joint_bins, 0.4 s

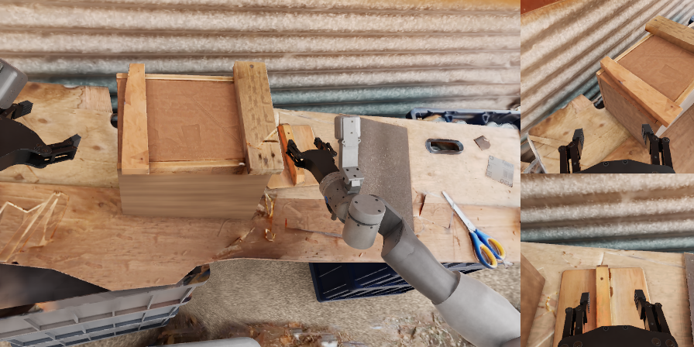R joints 32 46 -53 -104 75 23 -45, 562 -173 66, 85 9 -53, 11 -99 1, 55. L joints -116 93 105 -112 -81 41 -24, 464 295 282, 67 -52 -53, -60 -80 1, 72. Camera 144 201 871, 38 -29 -88, -10 -96 27

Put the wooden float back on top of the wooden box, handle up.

129 122 127 129 125 130 126 198 128 128 128 128 128 128 128 255
